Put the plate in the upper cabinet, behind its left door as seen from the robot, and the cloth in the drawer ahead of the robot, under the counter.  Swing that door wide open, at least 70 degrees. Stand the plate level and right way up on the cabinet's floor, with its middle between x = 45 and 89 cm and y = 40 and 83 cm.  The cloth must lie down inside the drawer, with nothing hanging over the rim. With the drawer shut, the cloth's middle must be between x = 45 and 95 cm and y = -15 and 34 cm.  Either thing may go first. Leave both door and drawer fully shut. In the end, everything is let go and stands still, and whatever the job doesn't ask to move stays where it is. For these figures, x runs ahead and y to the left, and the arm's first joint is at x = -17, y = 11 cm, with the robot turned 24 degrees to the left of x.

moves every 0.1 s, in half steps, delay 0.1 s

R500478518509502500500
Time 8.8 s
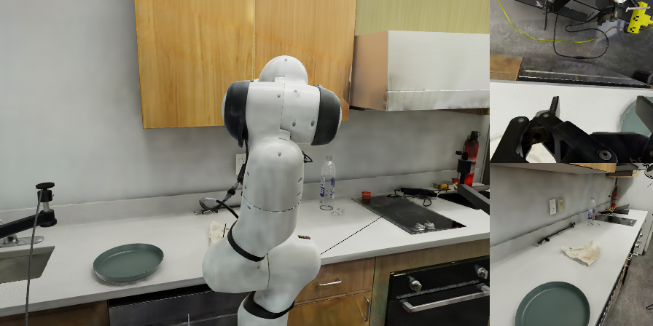C514 R508605521475596486414471458088e518521412

R499458536519506502500
R498422563531510505493
R495394580541512507493
R494374591548514508489
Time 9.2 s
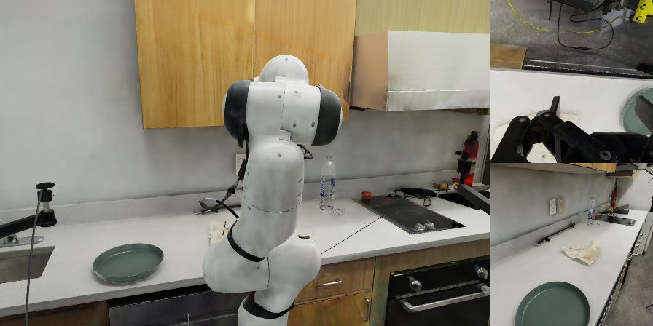C514 R508601527474597495413475457084e518521411

R493366594551516509495
R491366595551516509491
R490366595551516509500
R489368598551516509492
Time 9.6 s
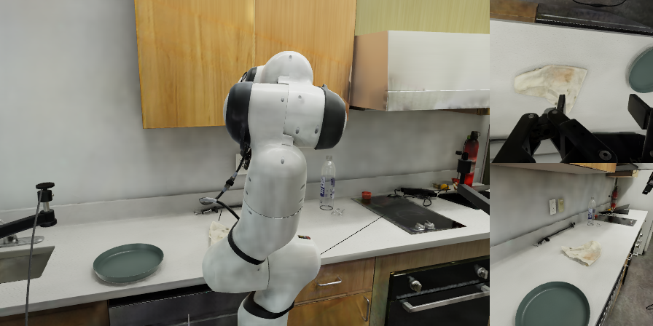C514 R509582542472593522411483457073e519522407

R489370598551516509500
R489370598549516510491
R489370598549516510495
R489370598549516510491
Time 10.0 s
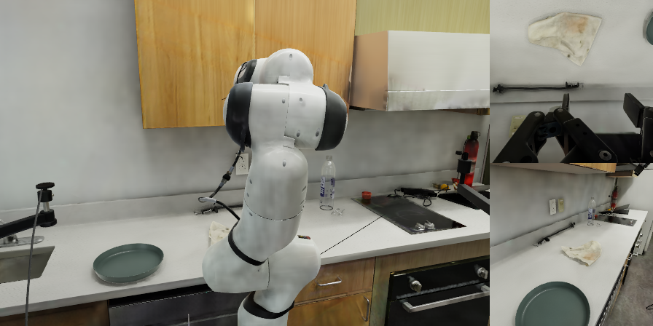C514 R509563557472583549408492461064e519522406

R488370601549514510495
R488374603549514510491
R489378604549514510495
R490394595542512509493
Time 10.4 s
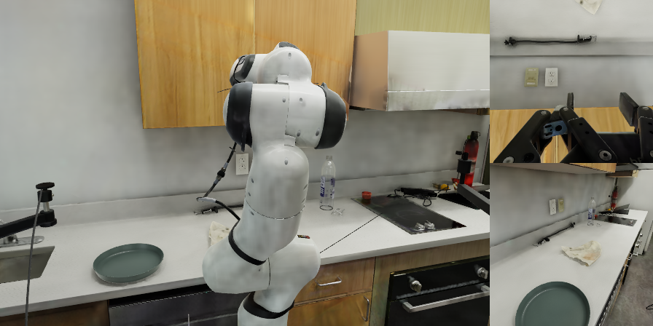C514 R509544570473565571406497467055e519522408

R492408586536510505500
R493440561523504502500
R494464538513502500500
R495480522507498501500
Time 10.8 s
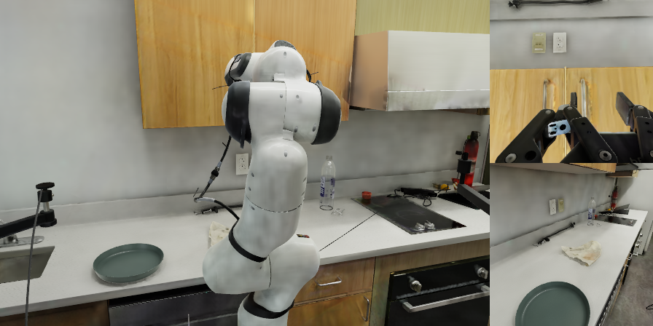C514 R508532581476552582404499472050e518521412

R495486513
R494488511
R495488509
R495492509
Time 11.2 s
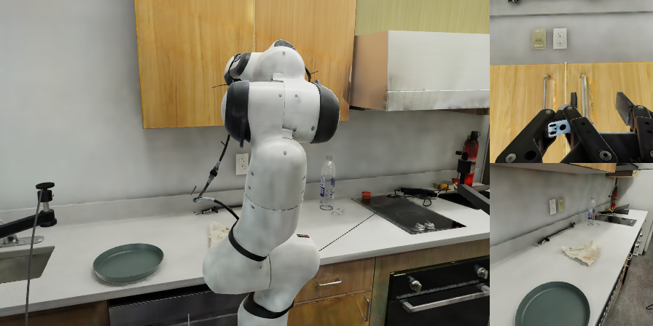C514 R508531582476551583404499472050e517521414

R499496507
R500498504
hold
hold
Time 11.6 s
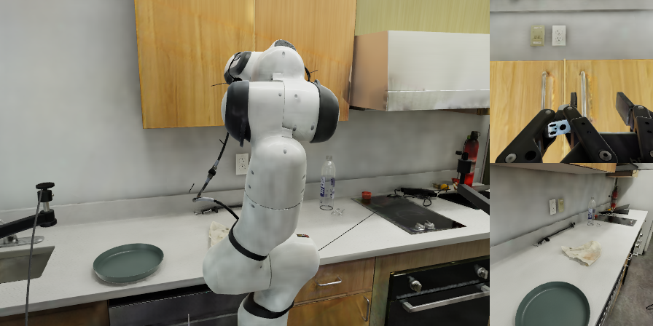C514 R507530583475550583404500471050e517521414

hold
hold
R495508527
R488516554
R483522581499500498493
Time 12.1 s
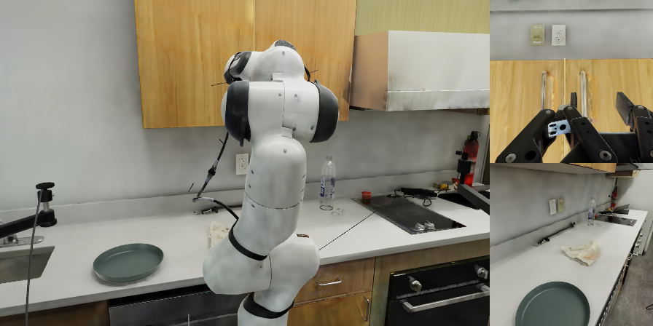C514 R507530584475550583404499471050e517521416

R480526598499502498493
R481526606499502498495
R483520605501502497495
R484512602502502499495
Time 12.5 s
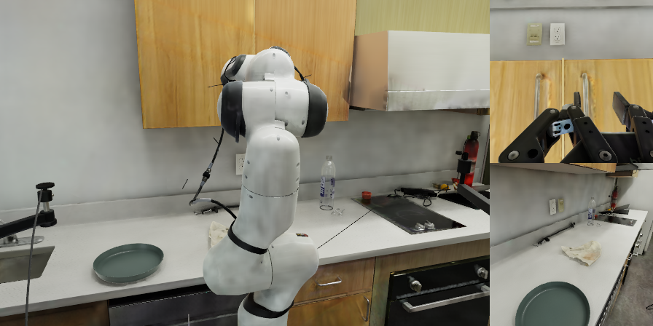C514 R504535596475550583404499471043e514521427

R486502588502502499489
R487496577502502499495
R493494552500500500463
R499494531500500500468
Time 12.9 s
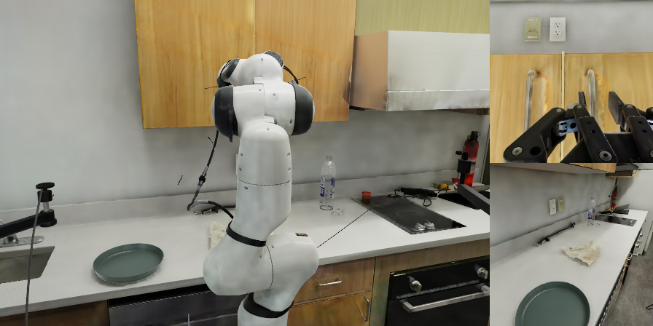C514 R501536608475550583404500472032e510523439

R503496516498500501468
R504498505498500501478
R506498484498502501487
R504498467498502501491
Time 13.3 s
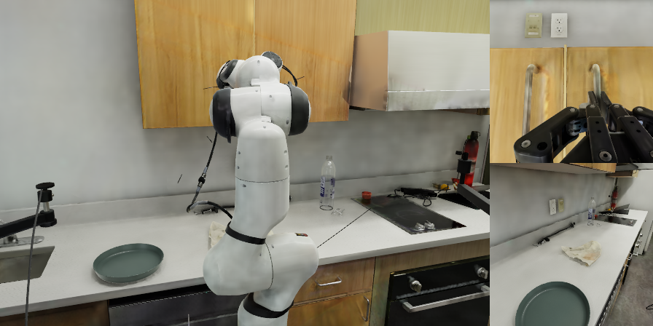C514 R501536611476549584404501472009e509523442

R508498437498506501491
R514498407498510501491
R514498398498512501491
R513498381498512501491
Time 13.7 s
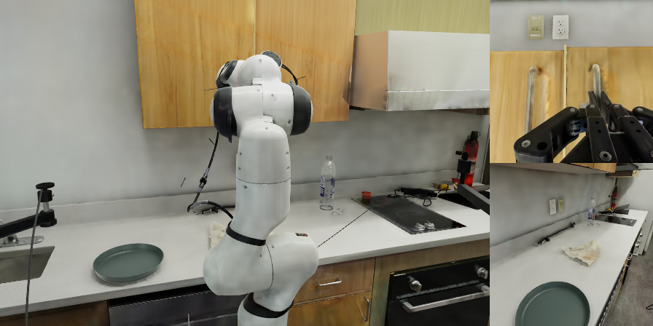C514 R502536607478550584403501474009e510523438

R509498372498512501491
R507498364500514500491
R503498384500510500491
R499498381502512499491
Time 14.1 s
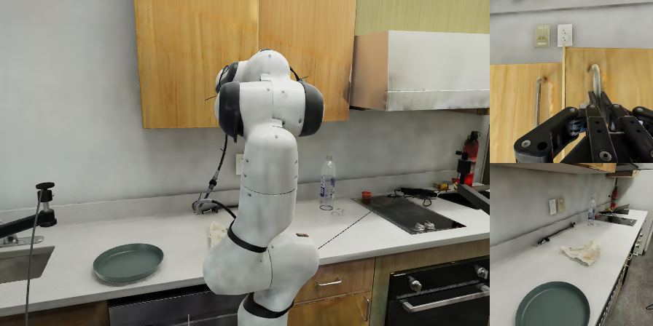C514 R503536595482551584402500479009e514521426

R495498381502512499491
R492498374502514499491
R492498393504512498491
R488498389504512498491
